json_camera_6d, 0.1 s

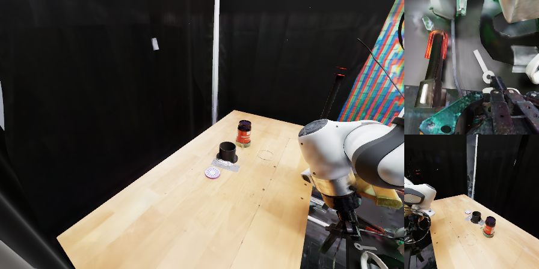R 428 283 456, 45 88 14, -53 39 -75, 0. Camera 498, 0 -86 -50
{"arm": {"position": [0.428, 0.283, 0.456], "rotation": [0.721, -0.263, -0.641, -0.529, 0.389, -0.754], "gripper": 0.000}}

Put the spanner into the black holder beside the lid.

{"arm": {"position": [0.436, 0.272, 0.461], "rotation": [0.718, -0.234, -0.655, -0.531, 0.425, -0.733], "gripper": 0.000}}
